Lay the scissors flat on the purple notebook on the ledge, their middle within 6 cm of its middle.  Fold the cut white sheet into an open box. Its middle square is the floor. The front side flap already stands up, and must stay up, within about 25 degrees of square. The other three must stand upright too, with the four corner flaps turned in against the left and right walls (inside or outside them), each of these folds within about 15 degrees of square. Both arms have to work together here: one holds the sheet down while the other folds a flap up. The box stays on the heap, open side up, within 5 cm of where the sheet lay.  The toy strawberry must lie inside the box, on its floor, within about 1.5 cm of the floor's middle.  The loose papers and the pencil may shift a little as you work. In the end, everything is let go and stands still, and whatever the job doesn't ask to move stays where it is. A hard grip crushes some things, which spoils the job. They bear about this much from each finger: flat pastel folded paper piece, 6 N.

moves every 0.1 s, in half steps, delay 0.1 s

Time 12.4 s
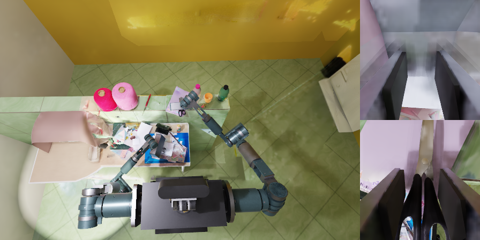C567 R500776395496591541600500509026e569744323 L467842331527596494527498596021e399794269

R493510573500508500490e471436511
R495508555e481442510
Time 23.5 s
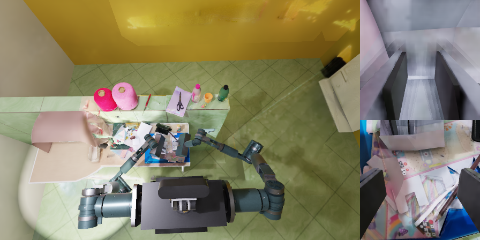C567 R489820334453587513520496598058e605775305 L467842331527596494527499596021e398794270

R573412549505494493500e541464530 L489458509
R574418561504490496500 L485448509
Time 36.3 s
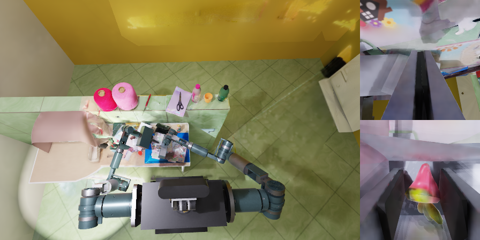C567 R464842332481598504521500598027e559765303 L456837348570571490520495598000e393792271

L532506541505496487500
L541504512501498494500
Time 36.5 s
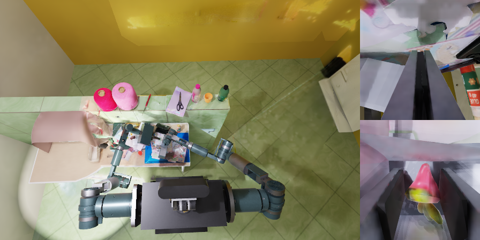C567 R464842332481598504521500598027e559765303 L459838354574567493518490598000e394791274

L544504494
L543502484498502500500
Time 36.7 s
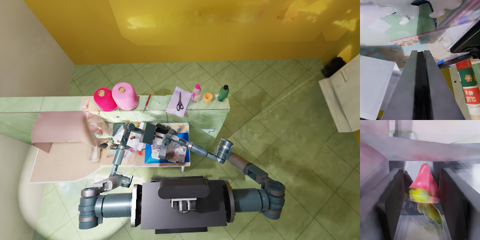C567 R464842332481598504521500598027e559765303 L462838355576565494517489598000e396791275

L526502479490506503500
L508500477484508504500
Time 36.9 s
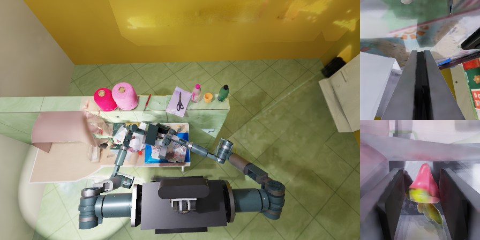C567 R464842332481598504521500598027e559765303 L467839353575566492518492598000e398791275

L498496482488506503500
L496490484492504501500
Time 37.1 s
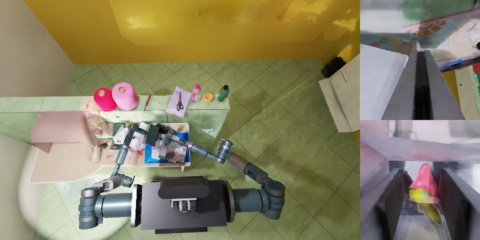C567 R464842332481598504521500598027e559765303 L467838351574566486521497598000e399791277

L496484480
L492480479
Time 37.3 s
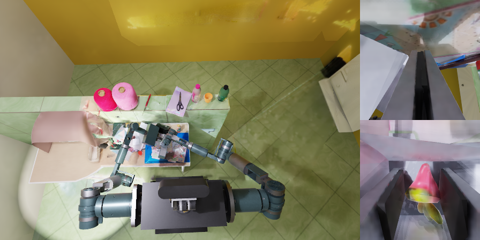C567 R464842332481598504521500598027e559765303 L467836349574566484522499598000e398791277

L489484473498500496500e480508478
L489486473497500494500e480508476
